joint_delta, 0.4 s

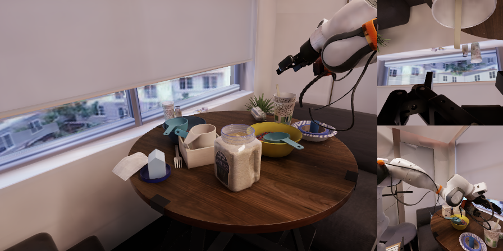R joints -8 2 -14 -119 -3 174 3, 682 -267 230, 74 -29 -61, 36 93 -1, 81. Camera 303 626 393, 68 -63 -38, -70 -71 -7

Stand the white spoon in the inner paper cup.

R502471498485467487534506
